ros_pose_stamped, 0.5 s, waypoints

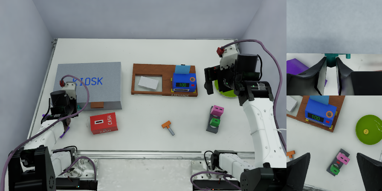R 297 -286 270, 72 18 -67, 29 -95 5, 88. L 266 351 73, 71 12 -69, 6 -99 -12, 16. Camera -166 6 976, 49 0 -87, 1 -100 0
right_pose: {position: {x: 0.2972, y: -0.2859, z: 0.2698}, orientation: {x: -0.902, y: -0.146, z: -0.404, w: 0.035}}
right_gripper: {position: 0.0878}
left_pose: {position: {x: 0.2656, y: 0.3511, z: 0.0728}, orientation: {x: -0.919, y: -0.004, z: -0.389, w: 0.065}}
left_gripper: {position: 0.0164}

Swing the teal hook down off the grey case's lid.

left_pose: {position: {x: 0.2636, y: 0.3666, z: 0.0407}, orientation: {x: -0.921, y: -0.005, z: -0.382, w: 0.084}}
left_gripper: {position: 0.0104}
